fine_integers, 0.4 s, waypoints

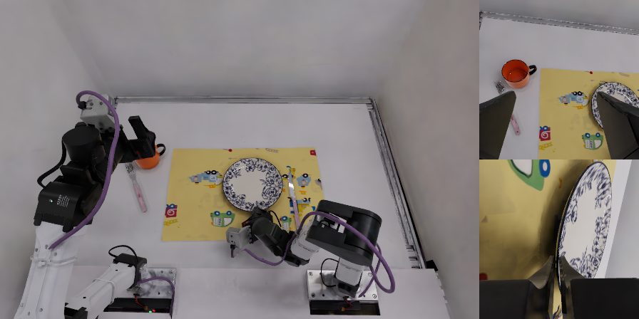R 230 -46 26, 69 51 -51, 54 11 83, 5. L 276 263 395, 95 -6 -32, 0 -99 17, 91. Camera -136 -9 965, 52 2 -85, 1 -100 -1
22968,-4572,2602,13625,20669,13218,475,27650,26271,39518,24351,1473,17479,9097

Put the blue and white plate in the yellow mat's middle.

22298,-2985,2571,13451,21341,13899,0,27655,26270,39530,24348,1469,17488,9100
